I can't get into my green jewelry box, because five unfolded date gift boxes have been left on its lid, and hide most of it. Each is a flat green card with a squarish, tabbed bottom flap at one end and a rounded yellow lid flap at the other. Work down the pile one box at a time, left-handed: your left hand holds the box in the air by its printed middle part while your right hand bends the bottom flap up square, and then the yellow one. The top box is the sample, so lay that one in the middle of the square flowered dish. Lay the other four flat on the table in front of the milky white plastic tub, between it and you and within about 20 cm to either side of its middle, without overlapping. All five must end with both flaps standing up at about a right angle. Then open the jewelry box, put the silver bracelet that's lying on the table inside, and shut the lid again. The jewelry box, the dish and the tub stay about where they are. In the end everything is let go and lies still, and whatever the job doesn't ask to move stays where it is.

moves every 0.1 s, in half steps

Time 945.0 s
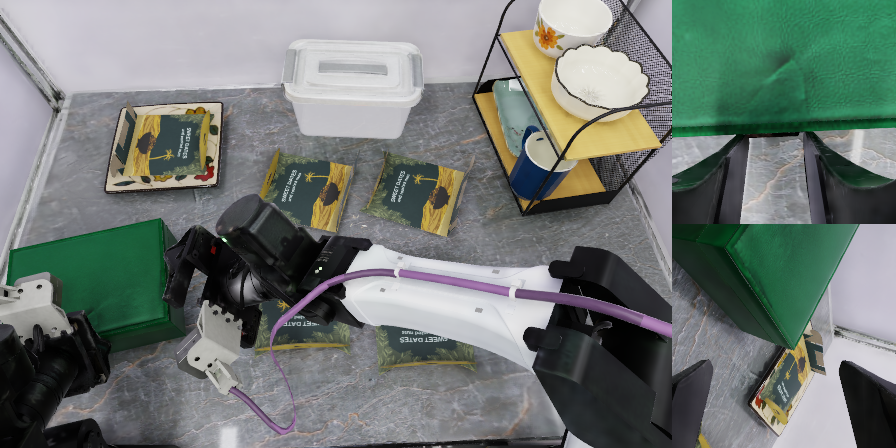C561 R449641311417556497445419522084 L414659291482564575597501523034

L491498518508498504490
L493498520508500504490
L491498520508498504490
L493498520508500504490
L496498510508500504540
L496498502508500504540
L498498496506500504540
L500496490502500504511
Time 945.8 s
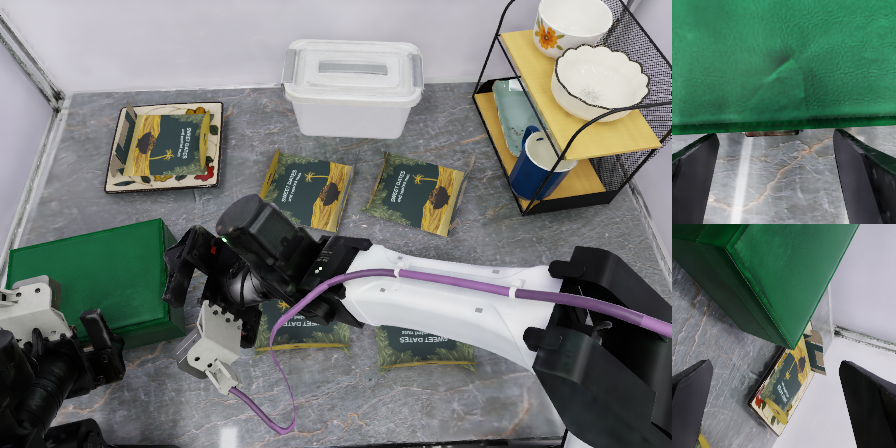C561 R449641311417556497445419522084 L414659290481562576597501523074

L501486484494500502507
L501470482492498502505
L499432488492498502500
L496398494494496502500
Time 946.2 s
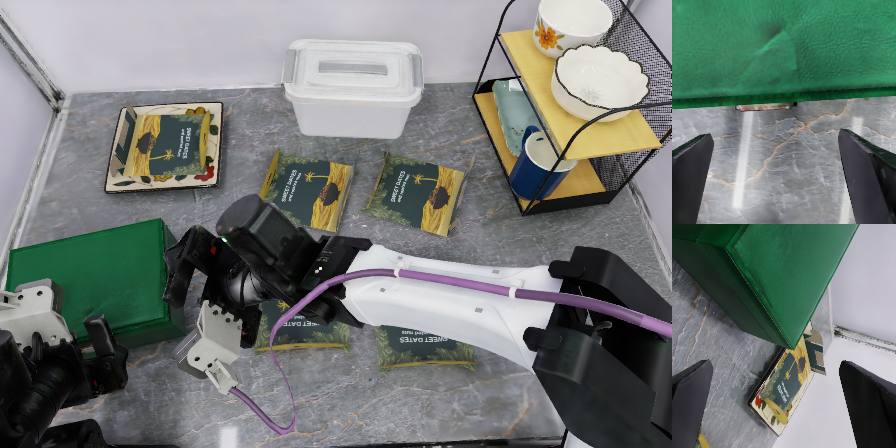C561 R449641311417556497445419522084 L416656287484568572598501521079

L494370500492496502500
L492360500490494502500
L492398500494496502500
L492444500498494502500
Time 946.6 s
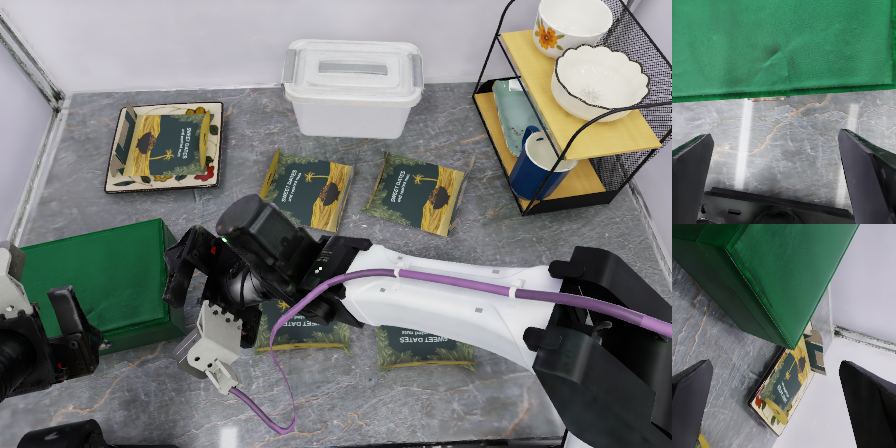C561 R449641311417556497445419522084 L416638287485572568598501521079

L492484496
L492490498
L492486504504496504500
L490484508506496504500
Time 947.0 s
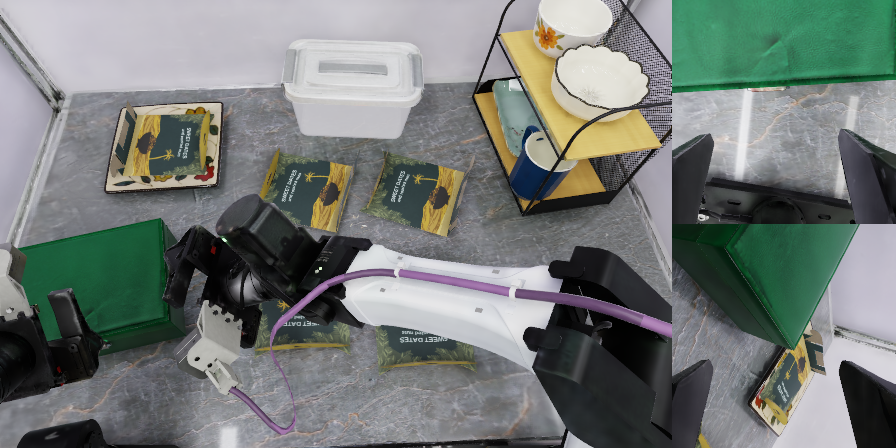C561 R449641311417556497445419522084 L416638286485574566598501521079

L492482508506496504500
L492482508506498504500
L494484508506498504500
L496492506
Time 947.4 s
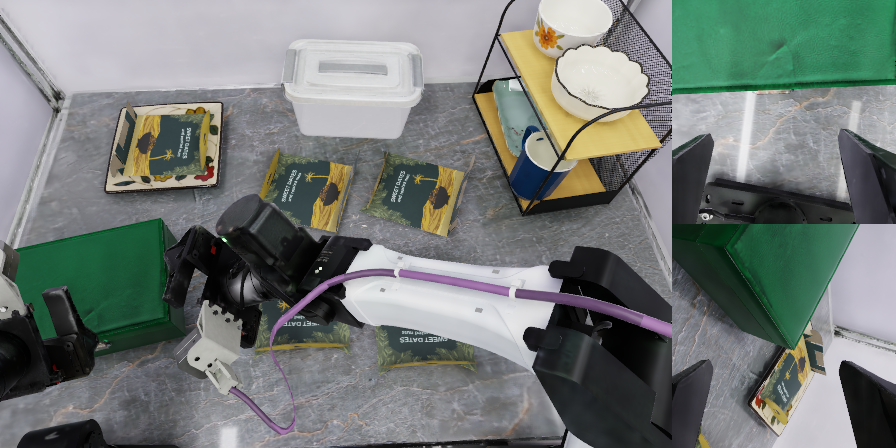C561 R449641311417556497445419522084 L415637286483572567597502523079

L498496506
L500498506
L502498506
L502498506
